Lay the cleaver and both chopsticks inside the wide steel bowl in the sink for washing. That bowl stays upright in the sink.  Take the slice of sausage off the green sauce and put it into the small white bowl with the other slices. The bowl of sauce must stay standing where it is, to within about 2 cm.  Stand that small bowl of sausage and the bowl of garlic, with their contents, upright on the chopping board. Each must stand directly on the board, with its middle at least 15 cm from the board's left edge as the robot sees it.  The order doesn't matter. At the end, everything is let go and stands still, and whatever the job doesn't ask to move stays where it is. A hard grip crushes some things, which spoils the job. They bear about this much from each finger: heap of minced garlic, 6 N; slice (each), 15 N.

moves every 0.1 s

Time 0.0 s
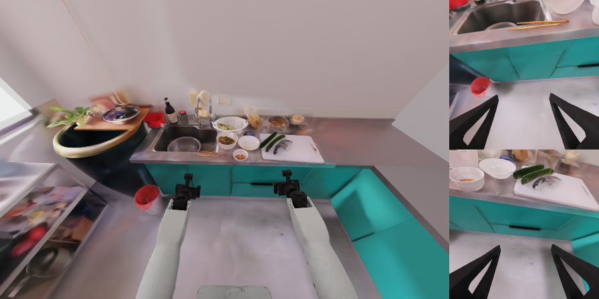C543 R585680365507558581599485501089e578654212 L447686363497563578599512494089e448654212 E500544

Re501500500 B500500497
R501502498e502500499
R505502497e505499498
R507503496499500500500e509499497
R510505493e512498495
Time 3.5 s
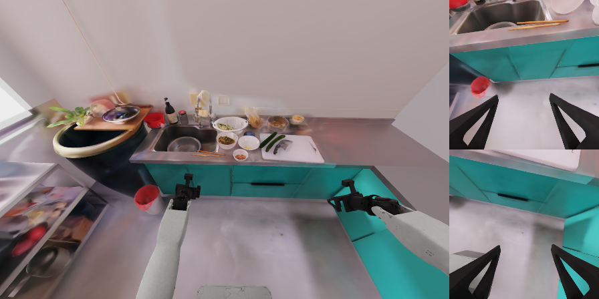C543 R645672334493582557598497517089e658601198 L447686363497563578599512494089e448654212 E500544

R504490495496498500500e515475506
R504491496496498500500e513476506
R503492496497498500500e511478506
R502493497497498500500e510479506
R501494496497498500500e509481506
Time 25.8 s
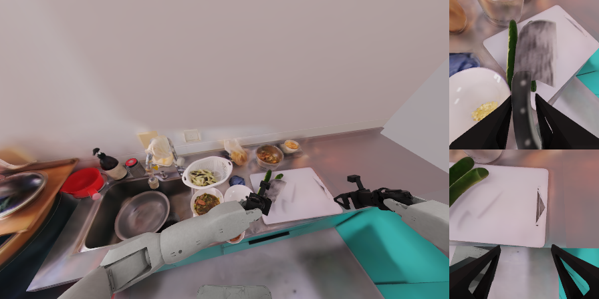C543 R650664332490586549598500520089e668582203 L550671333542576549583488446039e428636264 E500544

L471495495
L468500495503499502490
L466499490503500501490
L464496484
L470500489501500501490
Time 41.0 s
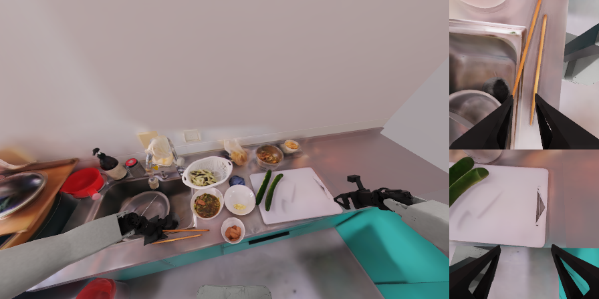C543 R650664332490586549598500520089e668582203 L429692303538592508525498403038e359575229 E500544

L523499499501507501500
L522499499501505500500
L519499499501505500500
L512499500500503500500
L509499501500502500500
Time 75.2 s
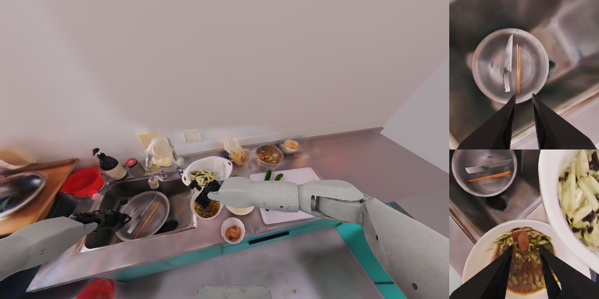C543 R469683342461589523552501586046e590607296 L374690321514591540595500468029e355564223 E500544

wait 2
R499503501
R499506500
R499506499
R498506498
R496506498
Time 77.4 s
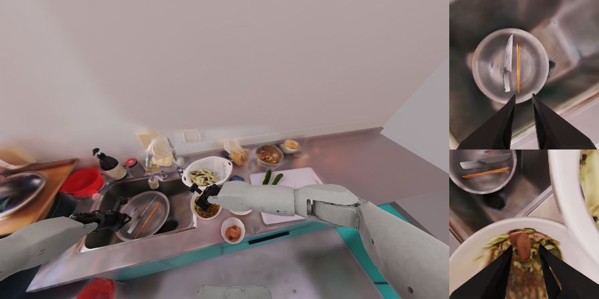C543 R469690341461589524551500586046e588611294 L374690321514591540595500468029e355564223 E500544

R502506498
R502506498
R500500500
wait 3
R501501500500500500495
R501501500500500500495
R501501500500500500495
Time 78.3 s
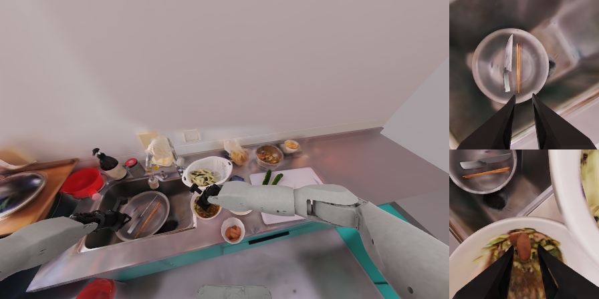C543 R469690342460589524551500586042e588611294 L374690321514591540595500468029e355564223 E500544

R500501500500500500495
R500501500500500500495
R500501500500500500495
R501501500500500500495
R501501500500500500495
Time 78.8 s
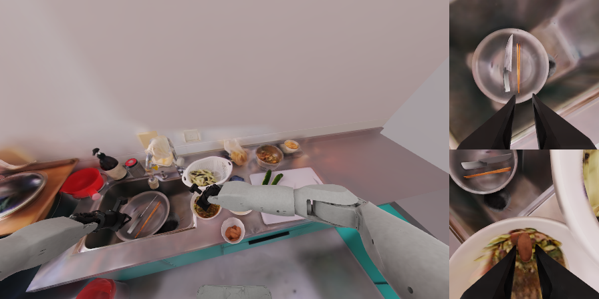C543 R468690341460589523551501586032e588611294 L374690321514591540595500468029e355564223 E500544

R501500501500500500495
hold
hold
hold
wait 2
R500500500501500500495
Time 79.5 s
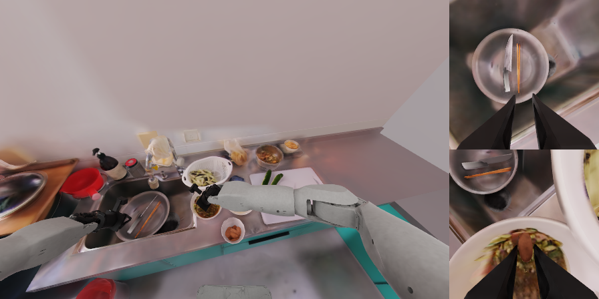C543 R468690341460589523551501586027e588611294 L374690321514591540595500468029e355564223 E500544

R500500500501500500495
R501500500500500500495
hold
hold
hold
R500494500
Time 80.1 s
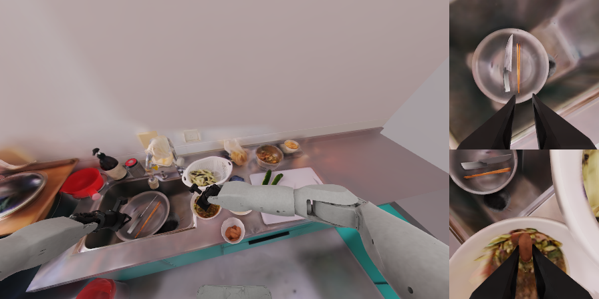C543 R468690341460589523551500586022e589611294 L374690321514591540595500468029e355564223 E500544

R500488500
R505478498
R507470495
R511465495
R515464496
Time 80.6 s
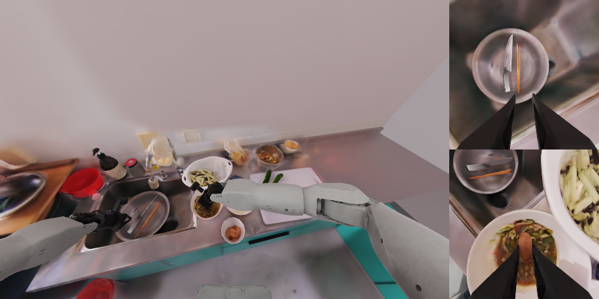C543 R473680339461589523551500586022e594609294 L374690321514591540595500468029e355564223 E500544

R510478497
R503491499
R499498499
R497497497
R497498497
R497498498
R498498499
R498498499
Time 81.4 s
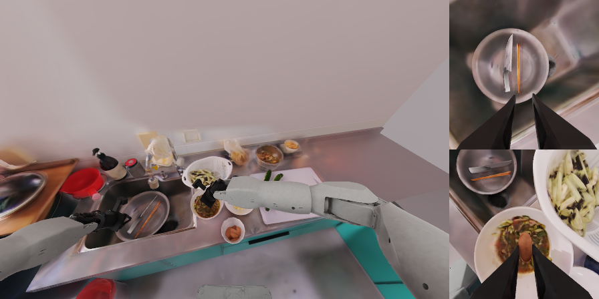C543 R475676339460589523552500586022e599607294 L374690321514591540595500468029e355564223 E500544

hold
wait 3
R509497492
R517495485501501501500
R526494479501501502500
R533496479e538493489
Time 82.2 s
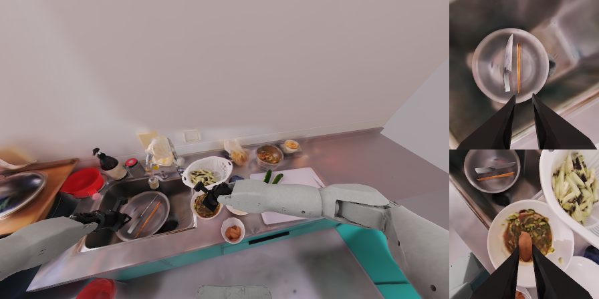C543 R478673333459588524551500586022e604607292 L374690321514591540595500468029e355564223 E500544

R535496478501502502500e538491488
R523497486
R522497489
R525497486
R528498476501501501500
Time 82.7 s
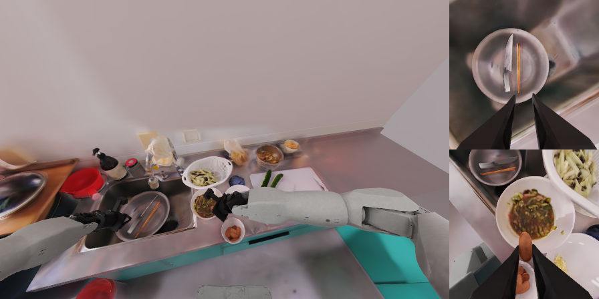C543 R491671322457586526552500586022e618604286 L374690321514591540595500468029e355564223 E500544

R524501485
R524508482499502499500
R525508480
R527507474499502500500
R522507484e519506479
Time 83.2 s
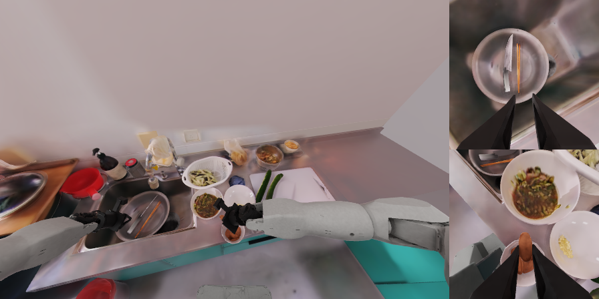C543 R502673311458587526554500584022e629604278 L374690321514591540595500468029e355564223 E500544

R518512487499502499500e514509480
R516515487499502498500
R513513488
R509514494
R505514499
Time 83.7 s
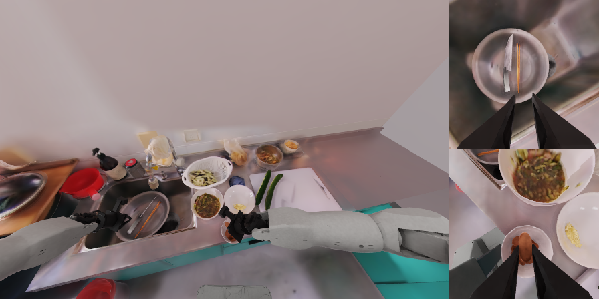C543 R507679306460588526555500584022e632607272 L374690321514591540595500468029e355564223 E500544

R504514500500501499500e499509492
R503512500e499509492
R502511497
R501509500
R501509502500500499500
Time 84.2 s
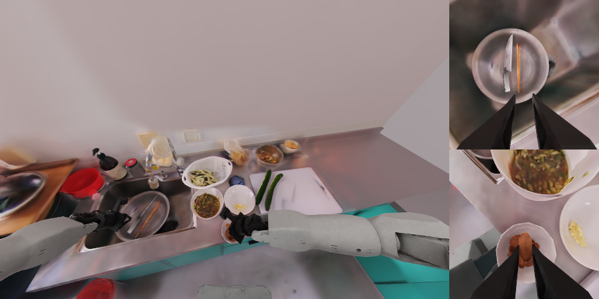C543 R508683306461589526556500583022e632609270 L374690321514591540595500468029e355564223 E500544

R501509502
R500509501
R500507500e498507495
R500504500500500499516e499506495
R501503499499500500516
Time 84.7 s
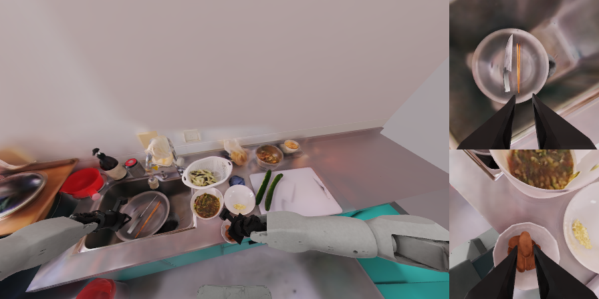C543 R508686305462589525555500583032e631611269 L374690321514591540595500468029e355564223 E500544

R501502500499500500510
R502501502
R502501503
R501500502
hold
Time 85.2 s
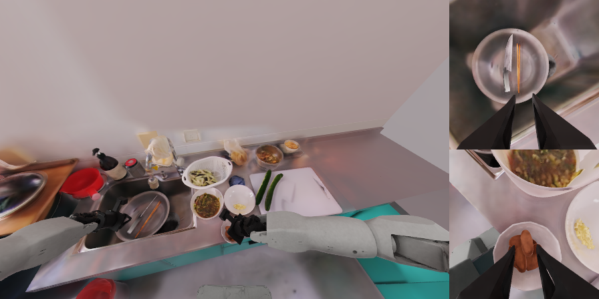C543 R508687305462589524555501583037e631611269 L374690321514591540595500468029e355564223 E500544

hold
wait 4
R500495500499503501500
R500490500497506502500
R502485500495509505500
R504485497493512506500
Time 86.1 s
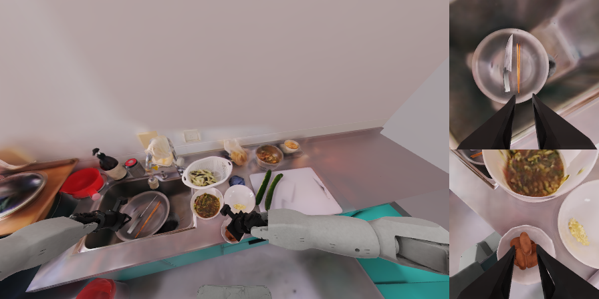C543 R508682307460589524563507577037e632612267 L374690321514591540595500468029e355564223 E500544

R514492502493514507500
R520499505493514508500
R525504508493514507495e521490485
R524505508494512506495e519491487
R517502507497508505500
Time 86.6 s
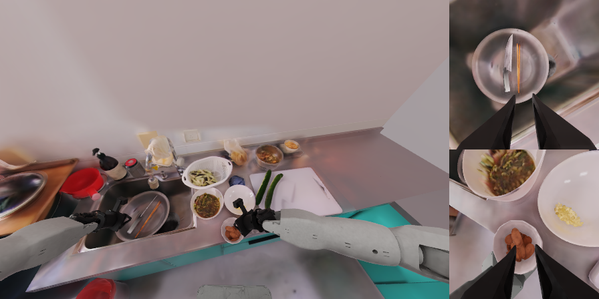C543 R516680311454585525577524560033e640610260 L374690321514591540595500468029e355564223 E500544

R513501506498507504500
R511502502497507504500
R510503501497506504500
R509503502498505503500
R508502503499504502500
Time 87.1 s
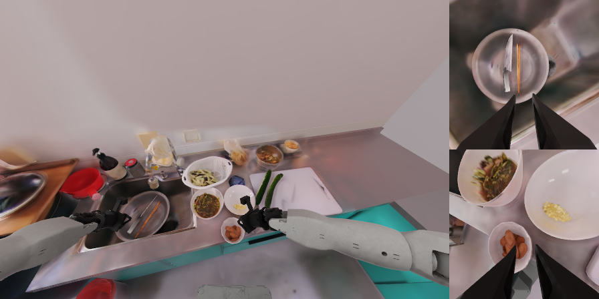C543 R520680313452583527580530551033e643608256 L374690321514591540595500468029e355564223 E500544

R507501503499504502500
R507501502499504503500
R507501502499504503500
R506502500
R503501499
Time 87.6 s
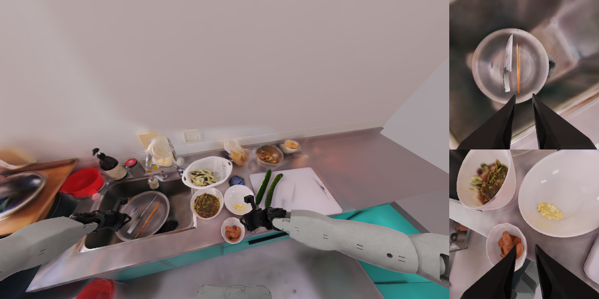C543 R523681314450582529582534546033e645608253 L374690321514591540595500468029e355564223 E500544

hold
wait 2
R499507496
R498513493
R497517493
R495518492
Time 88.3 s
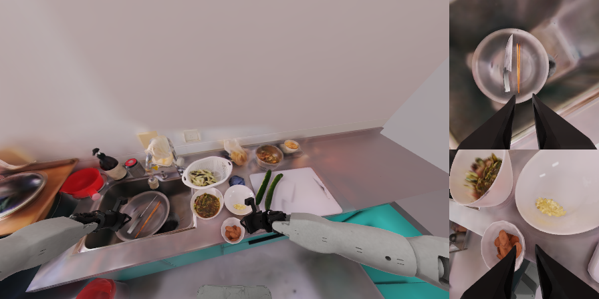C543 R524685313450582530582534545033e645609252 L374690321514591540595500468029e355564223 E500544

R493515494
R493513496
R495507498500499500467
R497503499500499500467
R498500500500500500483
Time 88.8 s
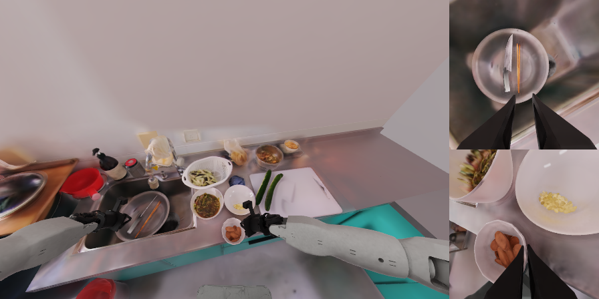C543 R522689311450581529582535546006e643611252 L374690321514591540595500468029e355564223 E500544

R499500500500500499494
R498501499500499499494
R498500500500499500494
R499493500
R501487498
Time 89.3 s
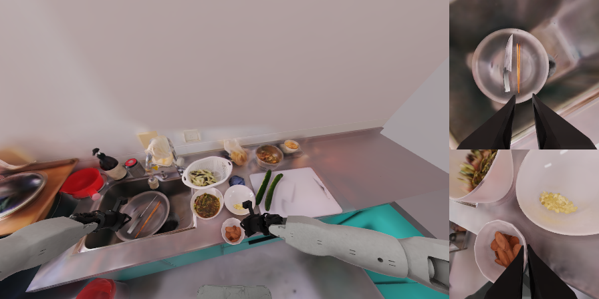C543 R522689311450582529582534546006e643611252 L374690321514591540595500468029e355564223 E500544

R502477496
R501467496
R501463501e509492495
R501464503e508494495
R500480500
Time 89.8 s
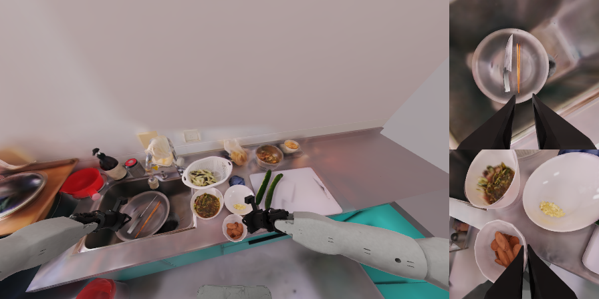C543 R523675311451582530582533546006e646608251 L374690321514591540595500468029e355564223 E500544

R499494495
R499500496
R499498498
R498496500
R498497501
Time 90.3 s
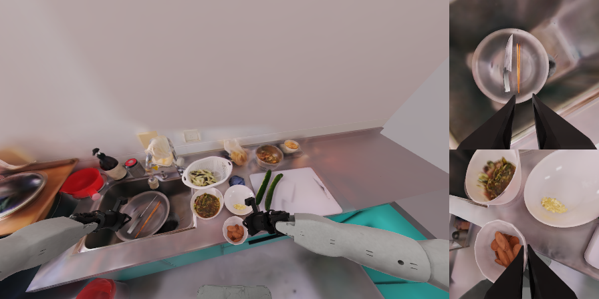C543 R523676309451582528582534546006e647608250 L374690321514591540595500468029e355564223 E500544

R498496501
R499497501
R499497501
R499498500
hold
hold
